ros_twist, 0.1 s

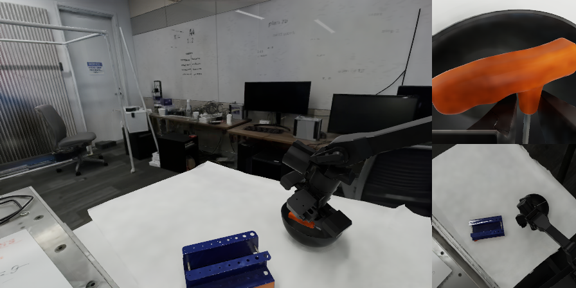R 462 6 84, 33 -21 -92, 92 -17 37, 11. Camera 250 522 475, 71 -63 -32, -67 -74 -3

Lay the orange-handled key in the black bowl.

twist: {linear: {x: 0.001, y: -0.001, z: -0.017}, angular: {x: 0.00, y: 0.00, z: 0.00}}
gripper: {position: 0.000}
